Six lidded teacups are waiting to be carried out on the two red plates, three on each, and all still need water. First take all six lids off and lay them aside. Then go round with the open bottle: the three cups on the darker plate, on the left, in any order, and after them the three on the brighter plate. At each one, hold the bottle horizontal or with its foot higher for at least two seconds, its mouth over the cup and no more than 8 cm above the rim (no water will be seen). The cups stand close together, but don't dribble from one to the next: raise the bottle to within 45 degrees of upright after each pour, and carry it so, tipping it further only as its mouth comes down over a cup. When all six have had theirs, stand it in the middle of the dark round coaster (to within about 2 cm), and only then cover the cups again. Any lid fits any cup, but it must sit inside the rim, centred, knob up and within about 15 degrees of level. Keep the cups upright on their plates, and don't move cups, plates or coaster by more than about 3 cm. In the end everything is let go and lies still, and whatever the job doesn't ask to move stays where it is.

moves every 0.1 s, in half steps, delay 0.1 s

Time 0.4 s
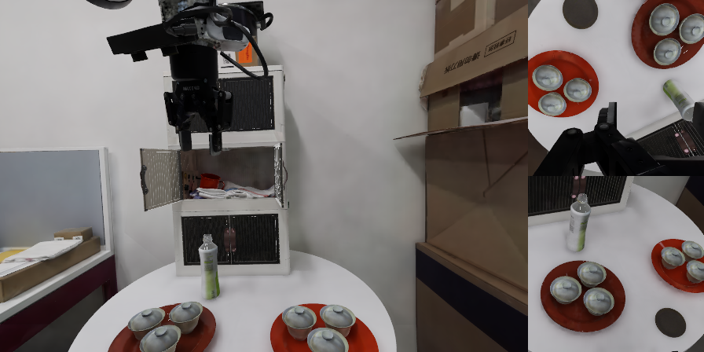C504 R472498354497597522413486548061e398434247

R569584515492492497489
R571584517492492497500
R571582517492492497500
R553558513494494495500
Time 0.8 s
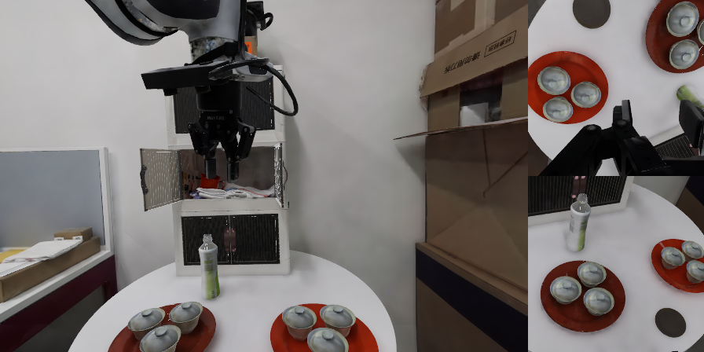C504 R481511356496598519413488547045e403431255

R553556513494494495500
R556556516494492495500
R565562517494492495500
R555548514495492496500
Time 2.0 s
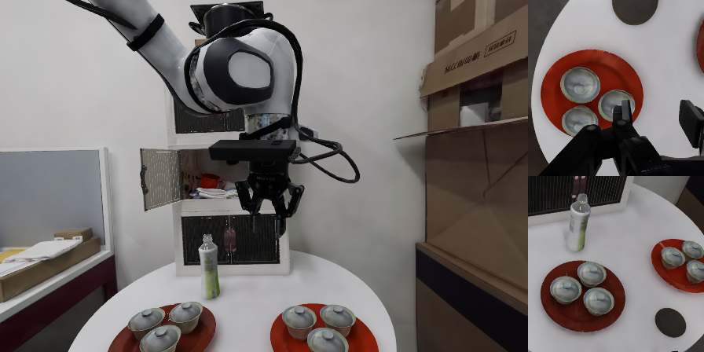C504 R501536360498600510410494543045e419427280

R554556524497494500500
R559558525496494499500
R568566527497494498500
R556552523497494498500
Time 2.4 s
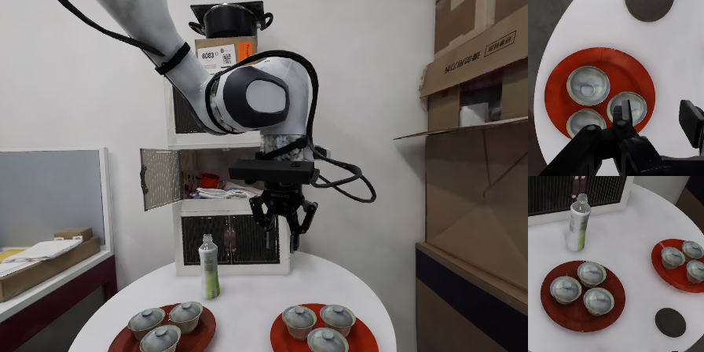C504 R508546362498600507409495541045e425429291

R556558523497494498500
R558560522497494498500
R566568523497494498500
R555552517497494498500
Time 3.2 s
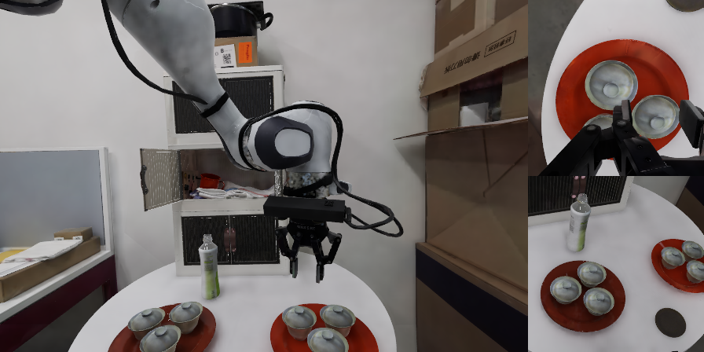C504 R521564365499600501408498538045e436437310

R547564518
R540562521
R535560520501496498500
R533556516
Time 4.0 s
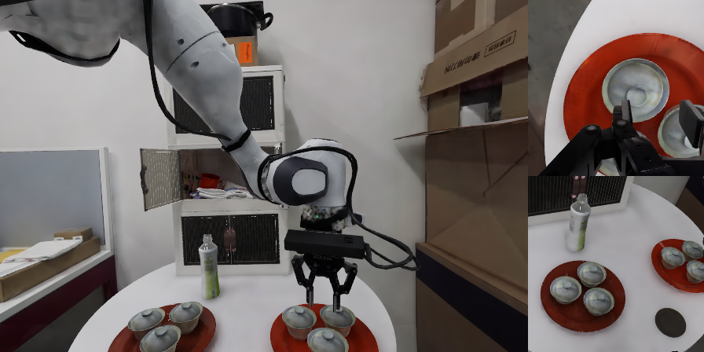C504 R529580367499600498407500537045e445448321

R511522511
R510520510
R510520510
R510520510
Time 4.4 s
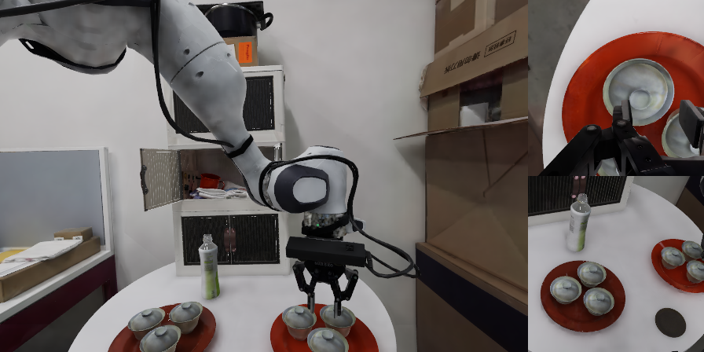C504 R530584367499600498407500537045e446450323

R508514509
R508508509
R508504509
R508502509
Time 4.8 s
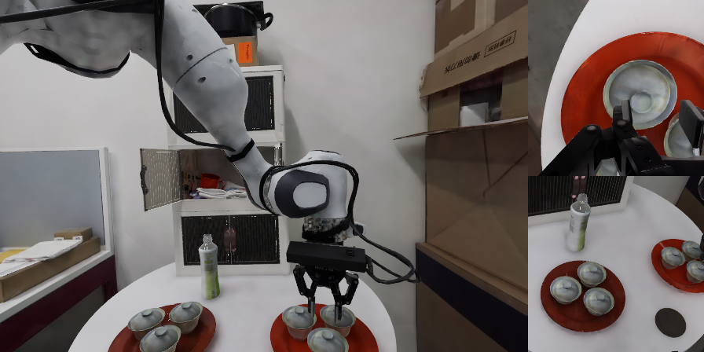C504 R530586367499600498407500537045e447451324

R508502509
R507502508
R505502504
hold
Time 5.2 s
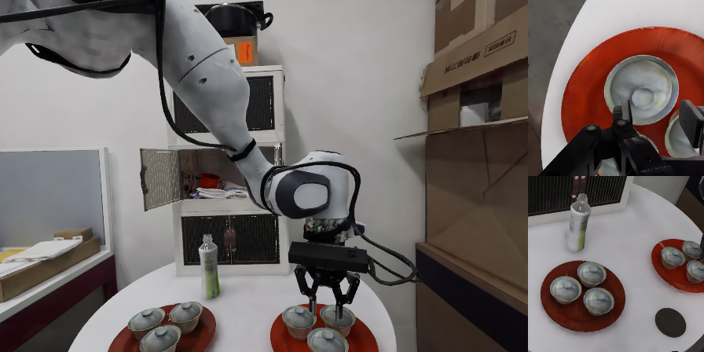C504 R531586368500600500407500536045e447451324

hold
R500514503
R502528504
R503540502
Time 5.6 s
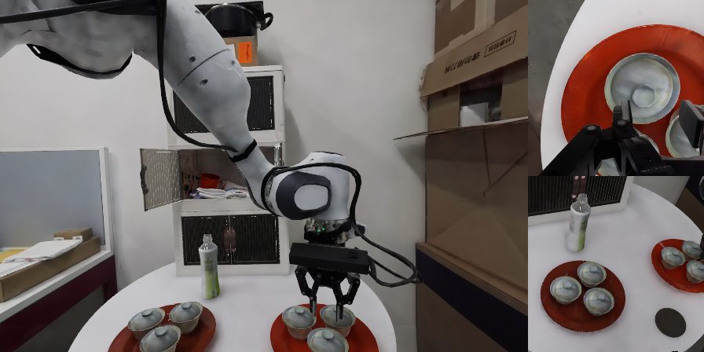C504 R531587369500600500407500536045e448452324

R504544501
R504542501
R504534501
R506526502
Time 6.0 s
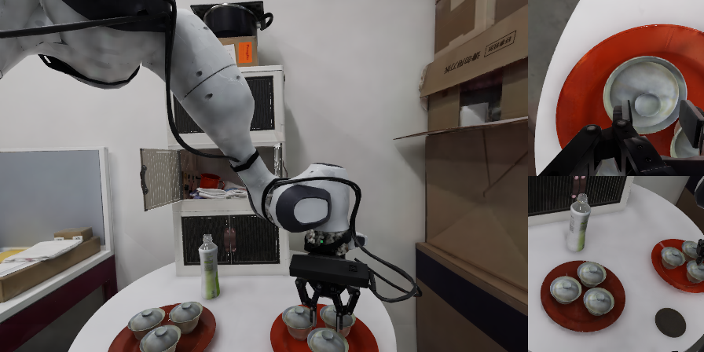C504 R531593369500600500407500536045e450455326

R503516502
R503514502
R502514501
R502516501
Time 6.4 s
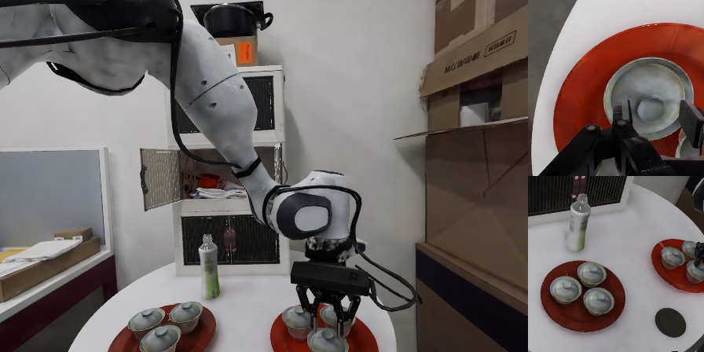C504 R531596369500600500407500536045e451457327

R501514498
R501510498
R501504498
hold
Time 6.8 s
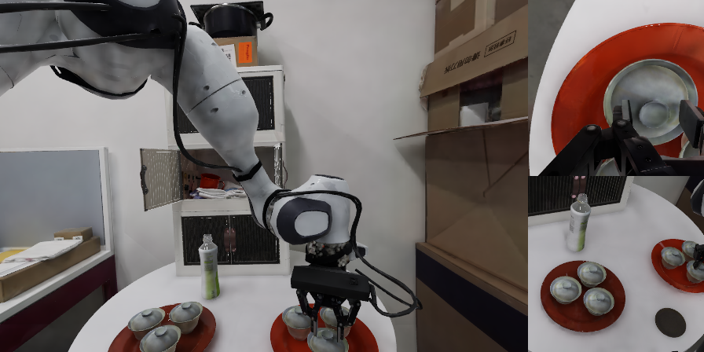C504 R531598369500600500407500536045e452458328

hold
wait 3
R498500499498498499460
R498500499498498499460
R498500499498500499460
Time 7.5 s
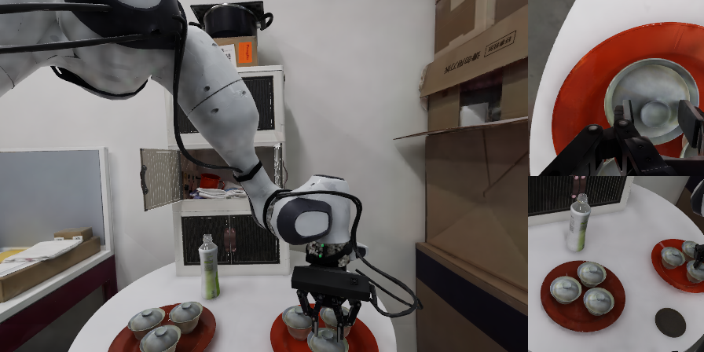C504 R532598369500600500407500536038e452458328

R498500499498500499467
R498500499498500499474
R498498499498500499474
R498474499498500499474
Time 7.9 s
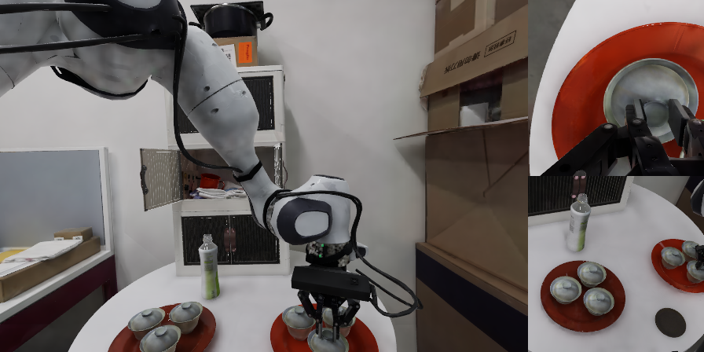C504 R532598369500600500407500536026e452458328

R498450499
R472438504
R442432506
R414436504
R392452502
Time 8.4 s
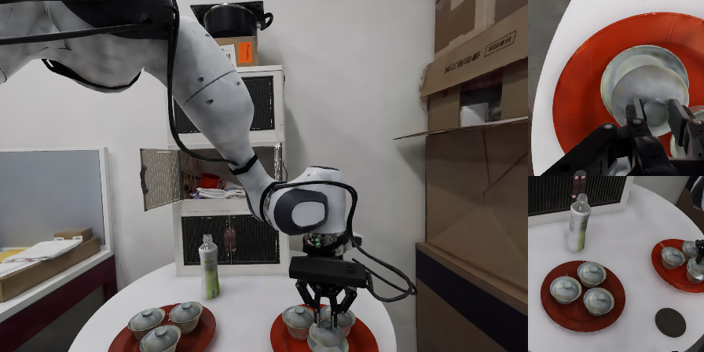C504 R530593372502600501406501534026e449455327

R384466499496504505490
R386476498
R413482491
R415484492
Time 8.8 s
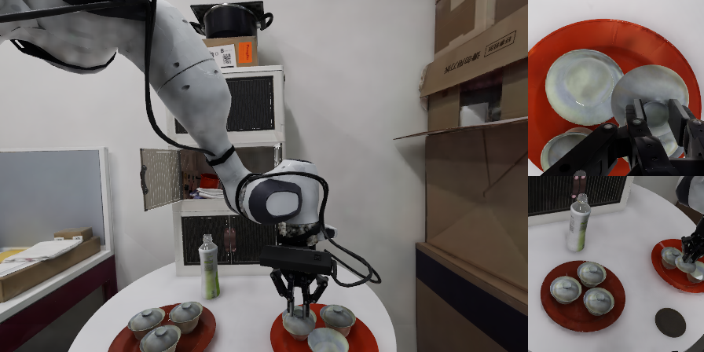C504 R517589375499600501406499534026e443449325

R414484494
R403484498
R418484498
R416494501
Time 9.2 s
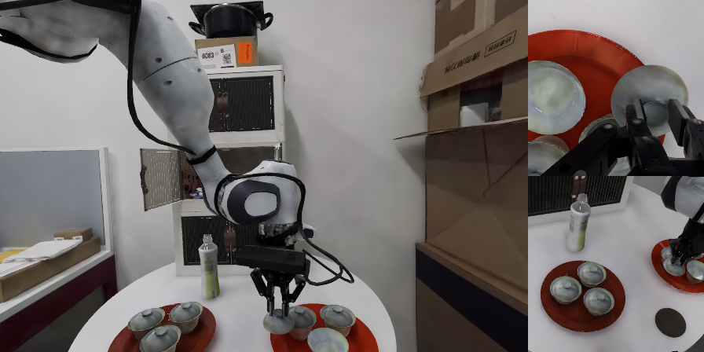C504 R504590377499600500406499534026e437446324

R416506501
R409516503
R427514499
R446532498
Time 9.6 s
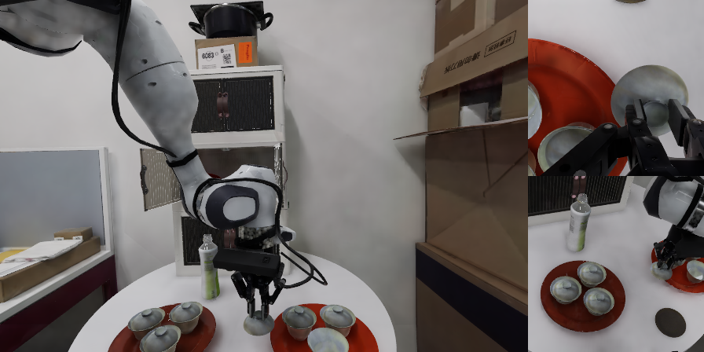C504 R492592379499600499406500534026e433444324

R465552496
R474572495
R482566497
R492570497
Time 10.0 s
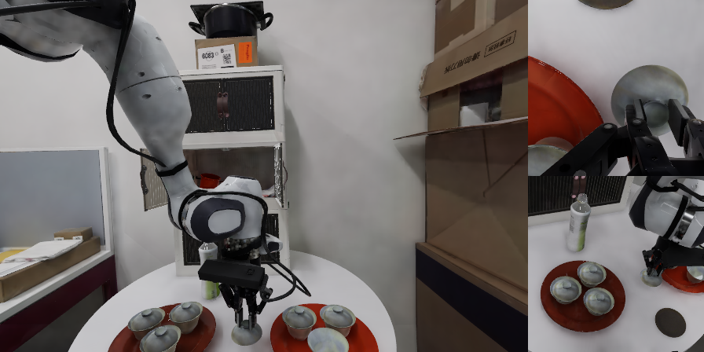C504 R486599379500600499406500534026e433446327

R500570497
R503552500
R504538501
R505520504502500501520
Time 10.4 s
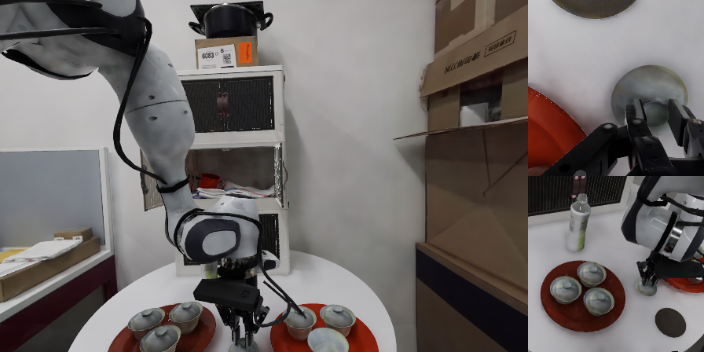C504 R484609377500600499406501535026e435451332

R505506506502500501520
R505500506502500501520
R504498505502502501512
R502474504
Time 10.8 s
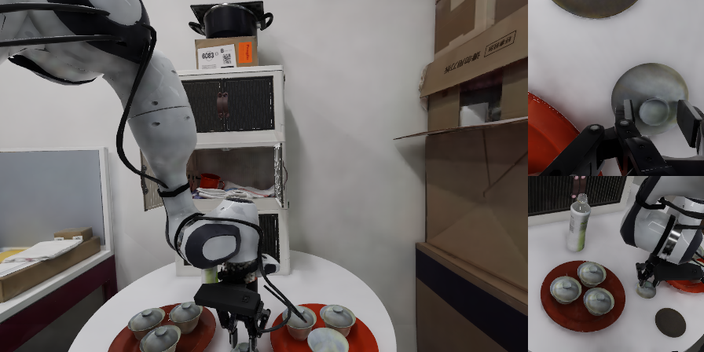C504 R484610378501600499406501535044e436453333

R503450502
R519408505504502501500
R534372506
R550380504503500502500
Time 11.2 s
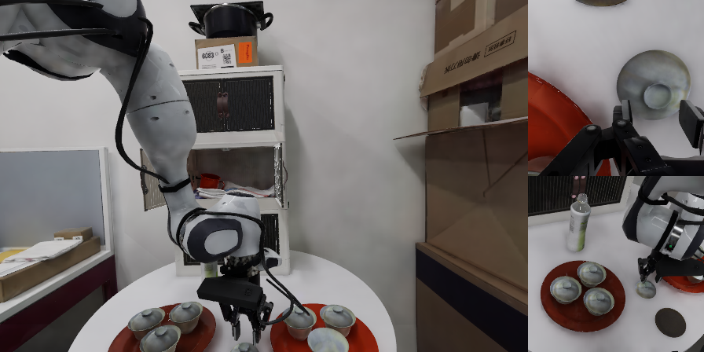C504 R487605380502600501406502535045e436450331

R563402503503500502500
R573432503503500502500
R557464498
R563482501500498503500
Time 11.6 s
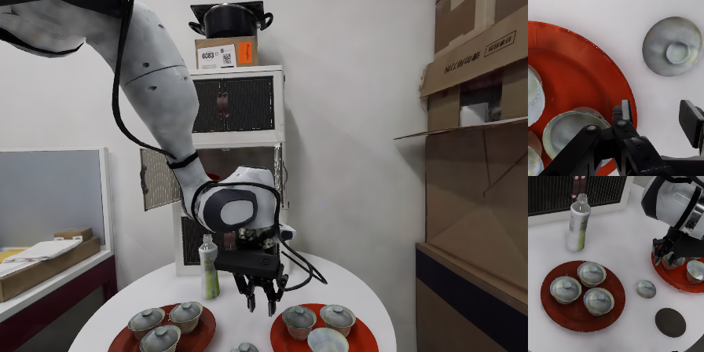C504 R497591382504600506407501536045e435445324

R572494505502498501500
R584500512503498502500
R567504511
R571508517504500505500
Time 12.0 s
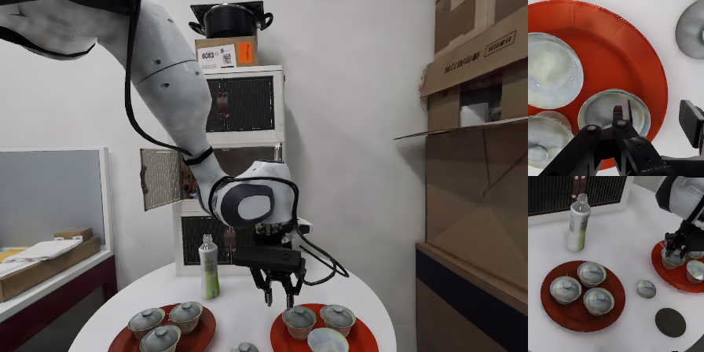C504 R508589383506600508407502536045e439446324

R574508522505500504500
R583508526506498502500
R567508521505498504500
R570508521506498505500
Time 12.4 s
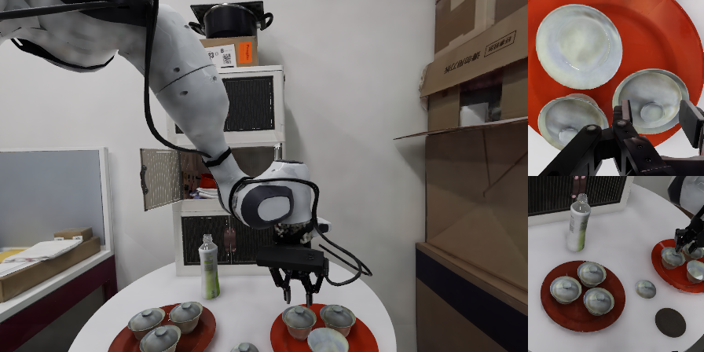C504 R520589385508599511407503536045e444450325

R574508522506500505500
R583506526506500505500
R568506523506500505500
R561516522505498506500
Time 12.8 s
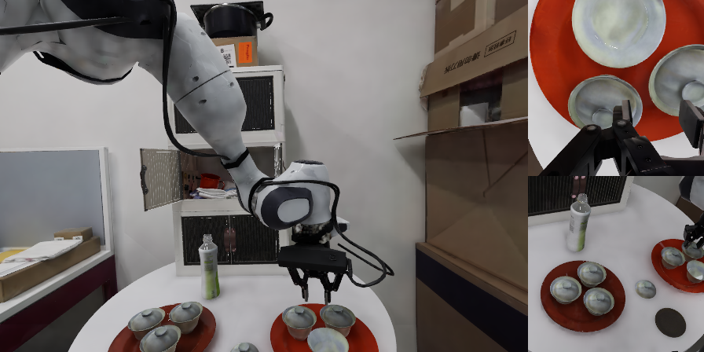C504 R532589387509599514407503536045e449455326

R553524520504498505500
R548528519504498505500
R542528517504498505500
R535526517504498505500
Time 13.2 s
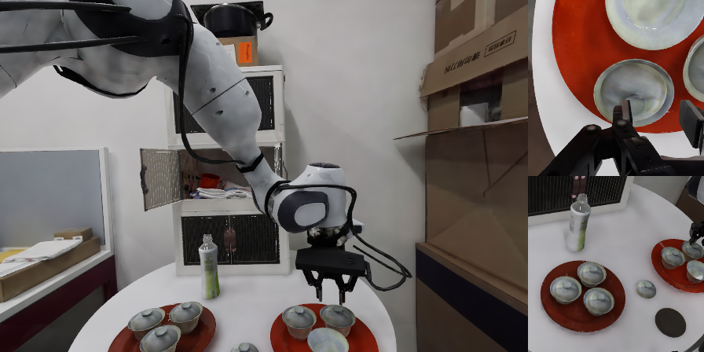C504 R540591389510598517407503536045e454460327

R525518514502498507500
R513518510502498507500
R504518508502498507500
R498522506501498506500
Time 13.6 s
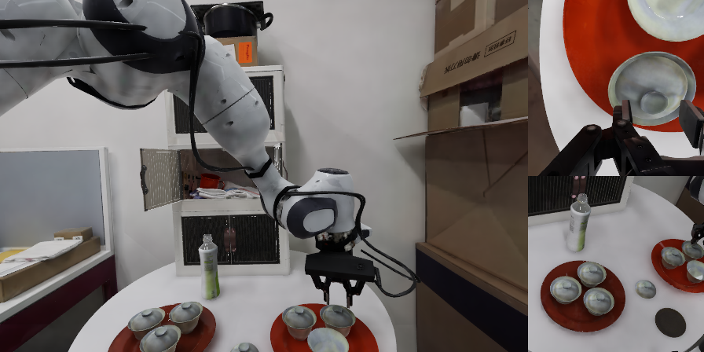C504 R544593390510598518407503536045e457464328

R496524505501500506500
R496524505
R498520506
R499514504
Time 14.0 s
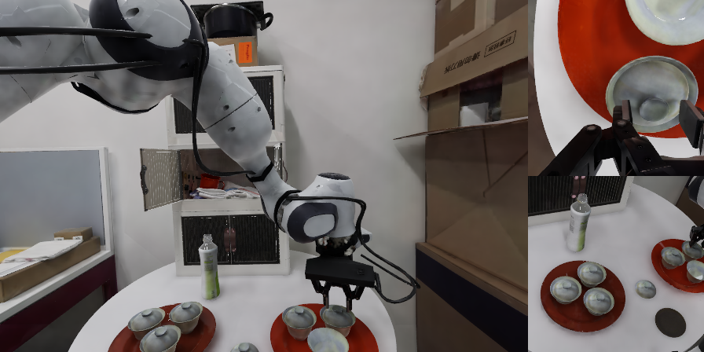C504 R544596390509598517407502536045e458465329

R502508504
R502504504
R502504504
R502504504
R500504503
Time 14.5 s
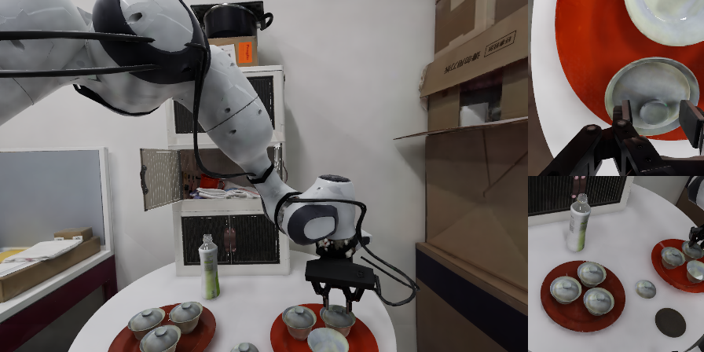C504 R544597391508598518407502536045e459466329

hold
hold
hold
hold
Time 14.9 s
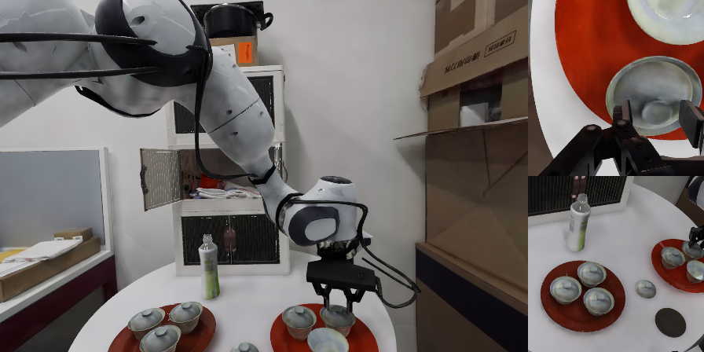C504 R544598391508598518407501536045e459467329

R496498499
hold
hold
hold
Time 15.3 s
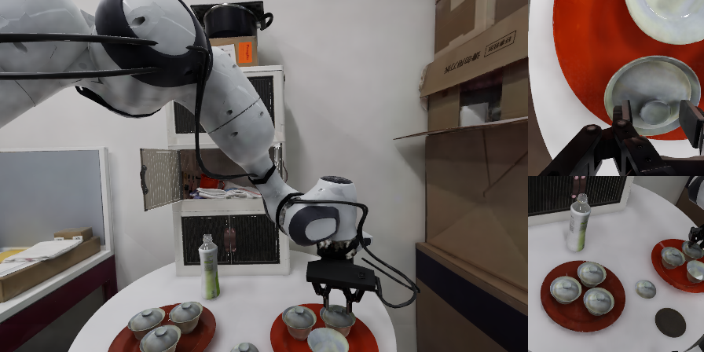C504 R544598391508598518407500536045e459467329

hold
R500498497500500500460
R500498497500500500460
R500498497500500500460
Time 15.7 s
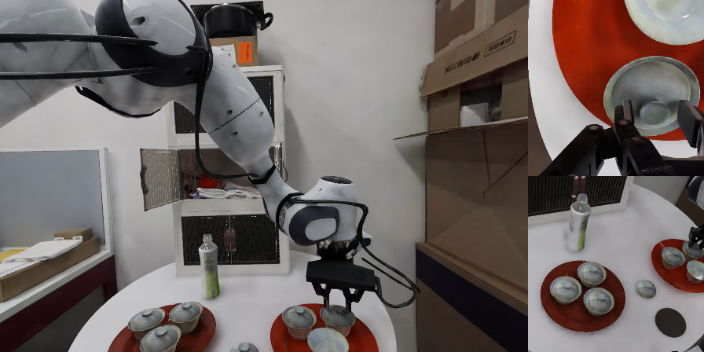C504 R544598391507598518407500536038e459467329

R498498499500500500468
R498498499500500500474
R498498499500500500474
R498472499500500500475
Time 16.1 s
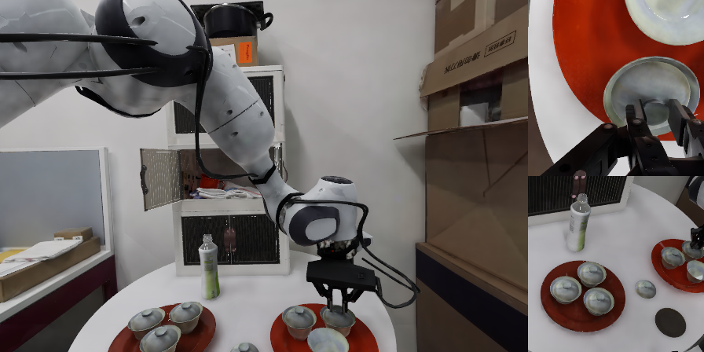C504 R544598391507598518407500536026e459466329

R498446499
R472420514500512500490
R443402524499524502490
R416424531497534500490
R396452533496540499490
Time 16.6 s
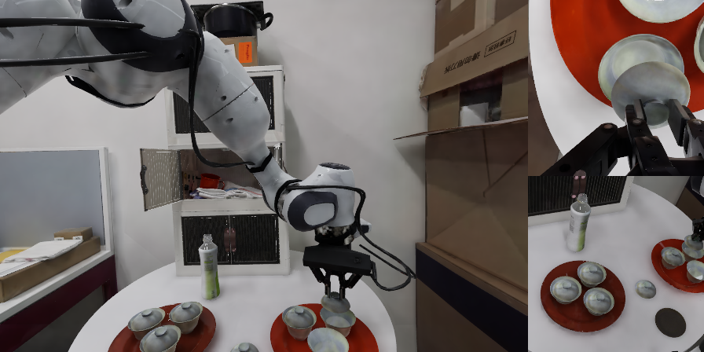C504 R542589395508598520408499540026e456462328

R395480528493540499490
R402494523494542498490
R413498521495544494490
R420496522496544492490
